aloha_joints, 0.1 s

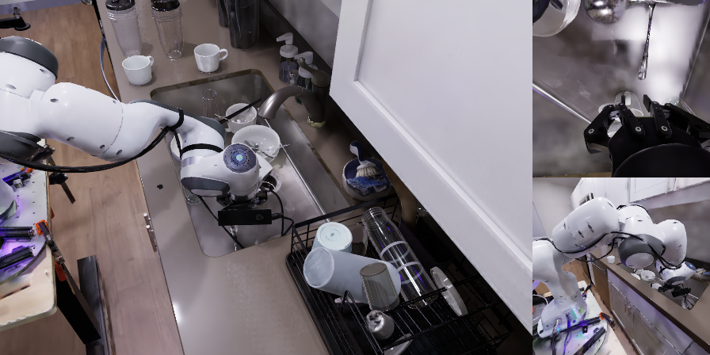R joints -54 64 36 -92 -16 143 -91, 638 -178 -122, 11 38 -92, -94 33 2, 45. Camera 404 -938 805, 26 65 -72, 93 -38 0
[-0.935, 1.117, 0.627, -1.598, -0.271, 2.494, -1.585, 0.51]

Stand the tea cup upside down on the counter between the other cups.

[-0.902, 1.174, 0.615, -1.538, -0.270, 2.517, -1.584, 0.51]
